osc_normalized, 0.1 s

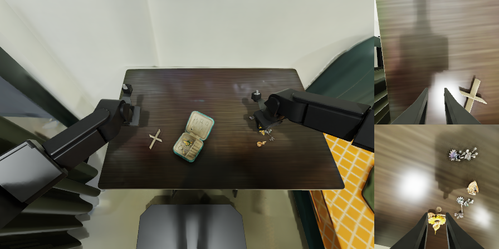R 536 -269 64, 0 0 -100, 38 -93 0, 24. L 558 230 88, 37 -3 -93, -8 -100 0, 21. Base. Camera 221 24 637, 50 0 -87, 0 -100 0

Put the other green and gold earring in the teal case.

[-0.008, 0.022, 0.016, -0.005, -0.005, 0.010, 0.60, 0.000, 0.000, 0.000, 0.000, 0.000, 0.000, 0.56, 0.000, 0.000, 0.000]
